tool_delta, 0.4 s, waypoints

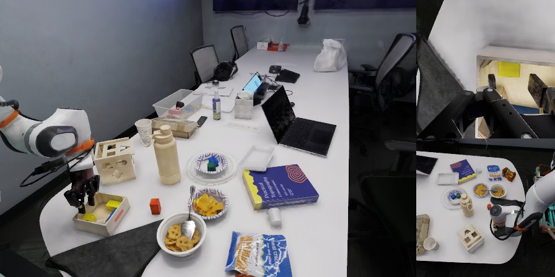R -447 602 546, -6 96 -26, 21 27 94, 43. Camera 677, -2 53 85, 100 4 0

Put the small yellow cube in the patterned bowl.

R498504544499499500501
